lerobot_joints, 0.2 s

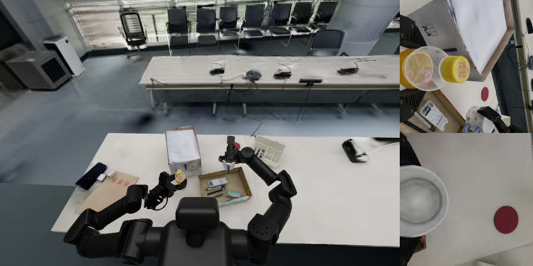R joints -66 -46 58 -93 -142 41 -85, 540 -211 139, 33 -5 -94, -14 -99 0, 94. L joints 3 71 3 -156 103 42 46, 369 115 213, 71 -40 -58, -49 -87 0, 61. Camera -106 -34 1166, 67 3 -74, 1 -100 -3
{"right_j1.pos": -65.8, "right_j2.pos": -46.0, "right_j3.pos": 58.1, "right_j4.pos": -93.4, "right_j5.pos": -142.3, "right_j6.pos": 41.0, "right_j7.pos": -84.8, "right_grip.pos": 87, "left_j1.pos": 2.8, "left_j2.pos": 71.0, "left_j3.pos": 3.0, "left_j4.pos": -156.0, "left_j5.pos": 102.6, "left_j6.pos": 42.4, "left_j7.pos": 46.0, "left_grip.pos": 56}

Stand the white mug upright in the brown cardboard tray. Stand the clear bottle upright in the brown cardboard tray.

{"right_j1.pos": -64.0, "right_j2.pos": -50.5, "right_j3.pos": 60.8, "right_j4.pos": -104.4, "right_j5.pos": -143.6, "right_j6.pos": 21.5, "right_j7.pos": -89.9, "right_grip.pos": 50, "left_j1.pos": -24.4, "left_j2.pos": 58.1, "left_j3.pos": -24.1, "left_j4.pos": -152.8, "left_j5.pos": 105.1, "left_j6.pos": 51.6, "left_j7.pos": 54.3, "left_grip.pos": 19}
